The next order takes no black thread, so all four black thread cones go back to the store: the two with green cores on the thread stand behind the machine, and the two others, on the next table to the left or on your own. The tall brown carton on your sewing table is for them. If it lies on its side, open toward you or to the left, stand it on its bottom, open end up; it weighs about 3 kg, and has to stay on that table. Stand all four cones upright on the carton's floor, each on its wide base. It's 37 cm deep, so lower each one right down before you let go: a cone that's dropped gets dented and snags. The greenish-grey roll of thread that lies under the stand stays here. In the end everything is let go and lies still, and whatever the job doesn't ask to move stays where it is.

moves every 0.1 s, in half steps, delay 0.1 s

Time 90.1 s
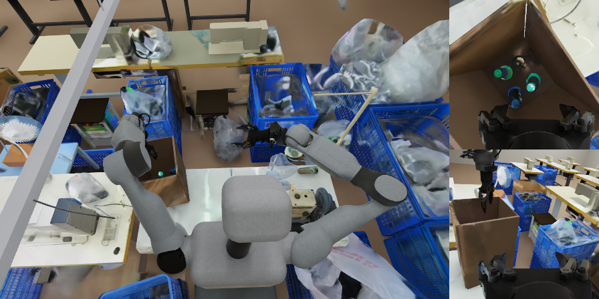C558 R504734414418545534530485594085e634698324 L396766406496600504408495539088e427649329

L498428502e534478481
L496462500
L494486501
hold
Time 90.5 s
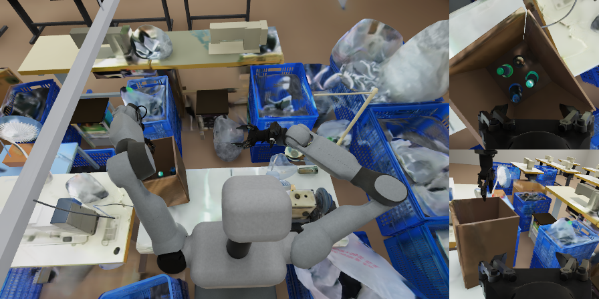C558 R504734414418545534530485594085e634698324 L396755407496600505408494539088e431645325

hold
hold
hold
hold
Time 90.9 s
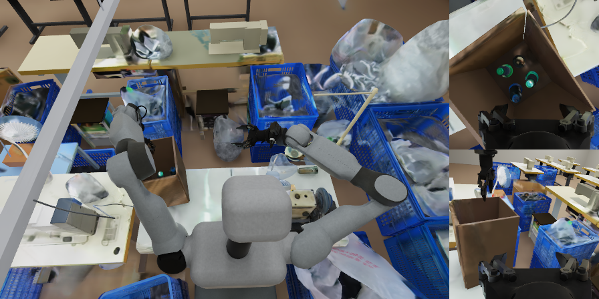C558 R504734414418545534530485594085e634698324 L396754407496600505408494539088e431645325

hold
hold
hold
hold
